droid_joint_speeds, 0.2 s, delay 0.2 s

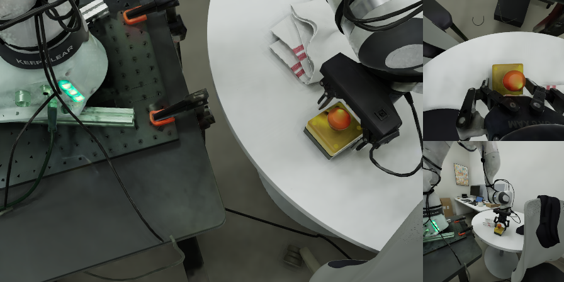R joints -25 36 2 -124 -25 143 -19, 212 422 38, 11 -32 -94, -95 -31 0, 88. Camera 439 125 823, -32 9 -94, 28 96 0

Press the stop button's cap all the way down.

[-0.08, -0.24, 0.05, -0.17, 0.07, 0.02, -0.10, 0.00]
